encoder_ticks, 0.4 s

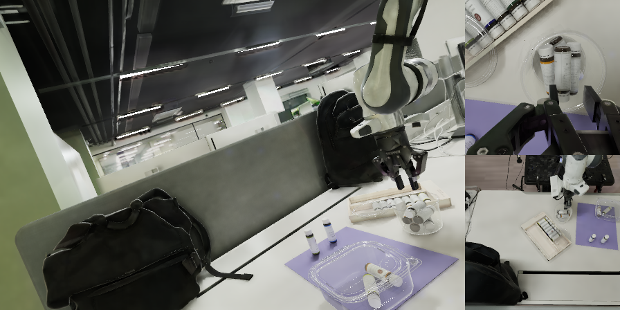R joints -37 12 23 -145 -10 155 -94, 449 -93 125, 0 -1 -100, -100 1 0, 29. Camera 41 584 413, 89 -45 -5, -44 -82 -36
1632,2180,2315,394,1934,3817,973,29

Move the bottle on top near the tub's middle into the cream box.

1630,2185,2318,400,1943,3811,968,29
